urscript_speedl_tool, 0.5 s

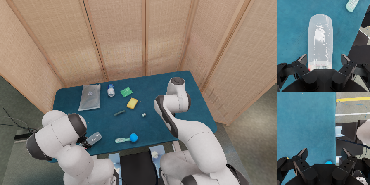R 179 957 494, -1 100 -4, 10 -4 -99, 85. L -418 1221 383, 40 92 -1, 60 -27 -76, 85. Camera 1262, -2 82 57, 100 2 0

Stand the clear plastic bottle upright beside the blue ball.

speedl(in_tool([0.000, 0.000, 0.000, 0.00, 0.00, 0.00]), a=5) # right
rq_move(0) # right
speedl(in_tool([0.000, 0.001, 0.001, 0.00, 0.00, 0.00]), a=5) # left
rq_move(161) # left
